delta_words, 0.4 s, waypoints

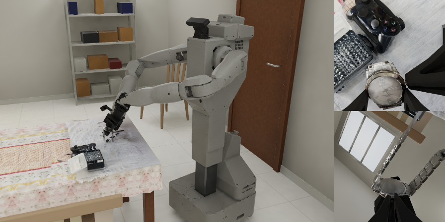R -335 719 1695, -9 0 -100, 85 52 -7, 6. L -325 715 1657, -49 87 9, 33 9 94, 40. Base. Camera 879, 0 34 94, 100 0 0

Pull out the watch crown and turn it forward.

R right 1 up 1 away 10 tipaway 0 close 6 L up 2 away 2 tipaway 0 close 40 B500500500
